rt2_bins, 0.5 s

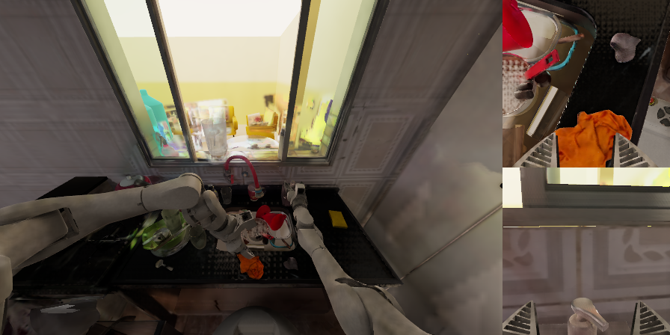R 774 -248 154, 99 -13 -11, -13 -99 1, 95. L 367 38 135, 14 -35 -92, -93 -36 0, 52. Base. Camera 60 26 743, 84 0 -55, 0 -100 0

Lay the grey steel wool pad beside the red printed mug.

0 123 131 162 129 151 164 113 128 128 128 128 128 128 144 128 128 128
